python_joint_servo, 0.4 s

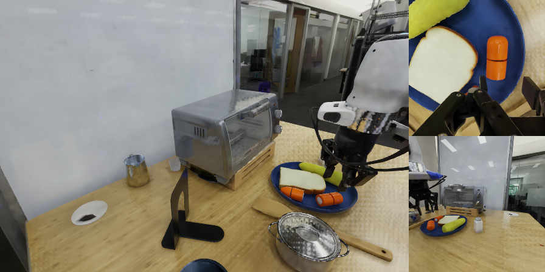R joints 9 -17 -10 -165 -14 156 -44, 378 -6 92, 11 -8 -99, -82 56 -14, 47. Camera 307 530 422, 66 -63 -41, -70 -71 -3
arm.servo_j([0.151, -0.288, -0.170, -2.876, -0.253, 2.714, -0.773])
arm.gripper.move(0.047)

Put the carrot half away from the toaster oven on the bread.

arm.servo_j([0.143, -0.160, -0.172, -2.868, -0.270, 2.836, -0.756])
arm.gripper.move(0.048)
